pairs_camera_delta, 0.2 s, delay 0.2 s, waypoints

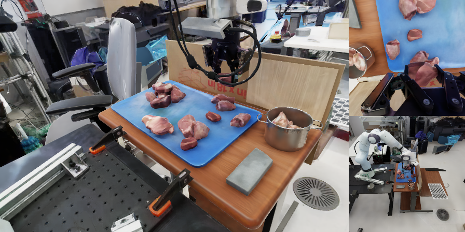R 145 -99 586, 13 83 54, -62 -36 70, 56. Camera 358, -11 -84 -54

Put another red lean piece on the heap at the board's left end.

position x=-65 y=-60 z=+10 rotation rx=+2.2 ry=+17.1 rz=+12.9 grip=-39
